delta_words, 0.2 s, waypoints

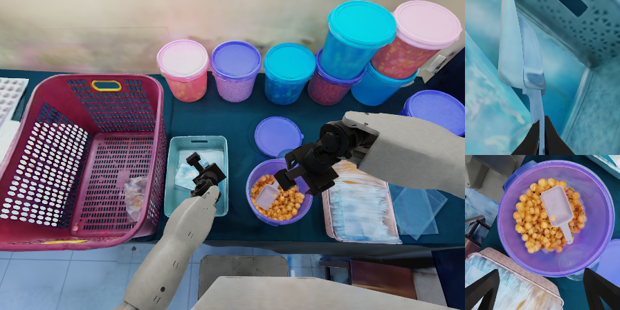R 178 584 194, -15 99 -9, -48 1 88, 74. L -88 837 312, -5 78 62, 80 -34 49, 4. Base. Head 0 66. Camera 896, 0 91 41, 100 0 0

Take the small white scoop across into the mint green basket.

R right 0 open 1 L left 9 away 6 tipaway 1 ccw 1 tipleft 1 close 4 B500500500 E500501
